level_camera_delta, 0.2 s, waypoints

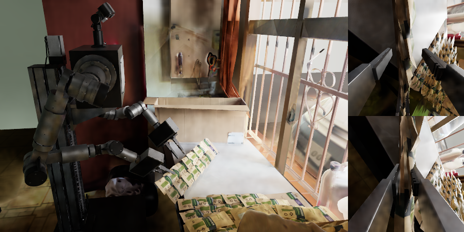R -13 644 993, 80 55 22, 59 -71 -38, 14. L 30 605 1108, 63 72 -30, 60 -70 -39, 47. Camera 717, 0 34 94, 100 0 0

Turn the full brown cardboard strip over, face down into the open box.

R498502498500500501493 L493508504497501499499
